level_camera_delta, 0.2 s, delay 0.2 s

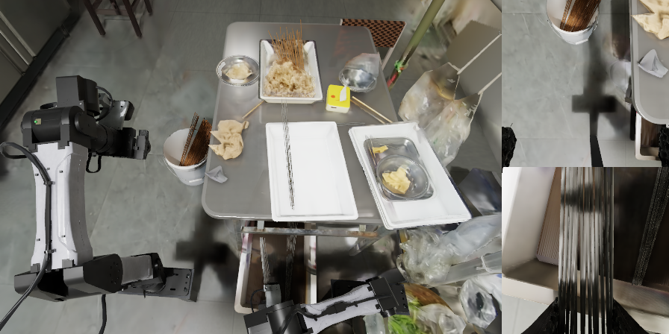R 72 1148 68, -7 91 41, 99 4 10, 30. L -305 548 383, 3 89 46, 100 0 -7, 94. Camera 865, 0 86 51, 100 0 0

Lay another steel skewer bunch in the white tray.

R505382450515494493470 L500500500
